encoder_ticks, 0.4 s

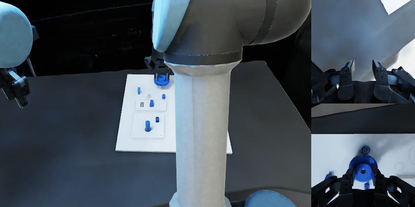R joints -183 -62 99 -128 -90 8, 622 -149 70, 1 0 -100, -19 -98 -1, 31. L joints -205 -117 117 -90 -89 18, 328 247 311, 0 2 -100, -69 -72 -2, 36. Camera -124 0 723, 67 -11 -73, -16 -99 0
-37,1346,3175,594,1027,2136,31,-285,717,3379,1027,1036,2257,36

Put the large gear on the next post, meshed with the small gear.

-30,1352,3173,594,1027,2143,0,-285,717,3379,1027,1036,2257,36
